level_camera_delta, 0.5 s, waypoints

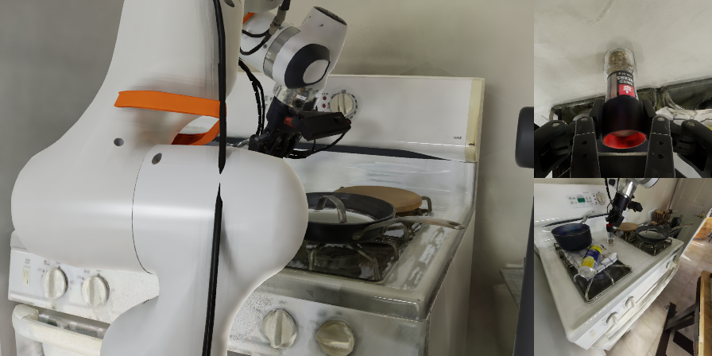R -10 260 1234, -36 88 30, -64 0 -77, 42. Camera 358, 0 22 98, 100 0 0

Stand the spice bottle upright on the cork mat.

R501437500500499500460
